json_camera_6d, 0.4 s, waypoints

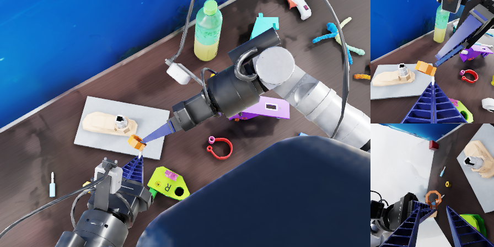R -73 28 739, -88 41 23, 21 -10 97, 48. L -97 74 746, 29 -70 65, 96 23 -18, 3. Camera 878, 0 -29 -96
{"right": {"position": [-0.073, 0.028, 0.739], "rotation": [-0.420, -0.908, -0.006, 0.208, -0.103, 0.973], "gripper": 0.048}, "left": {"position": [-0.097, 0.074, 0.746], "rotation": [0.027, -0.672, -0.741, 0.956, 0.234, -0.178], "gripper": 0.003}}

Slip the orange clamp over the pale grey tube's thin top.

{"right": {"position": [-0.087, 0.034, 0.745], "rotation": [-0.418, -0.908, -0.011, 0.208, -0.108, 0.972], "gripper": 0.049}, "left": {"position": [-0.097, 0.075, 0.746], "rotation": [0.028, -0.676, -0.737, 0.957, 0.232, -0.176], "gripper": 0.000}}
